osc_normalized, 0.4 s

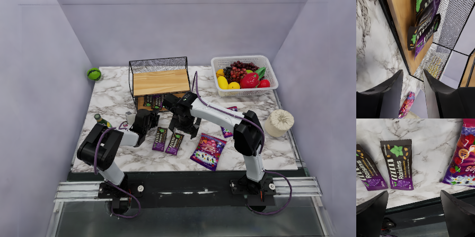R 234 11 107, 16 -5 -99, -34 -94 0, 80. L 378 149 61, 86 -12 -50, 50 0 86, 31. Camera -180 47 954, 51 -1 -86, -2 -100 0

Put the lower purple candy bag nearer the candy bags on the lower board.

[-0.016, 0.134, -0.216, 0.006, -0.004, -0.004, -0.86, -0.356, 0.074, 0.064, -0.043, -0.076, -0.593, -0.45]
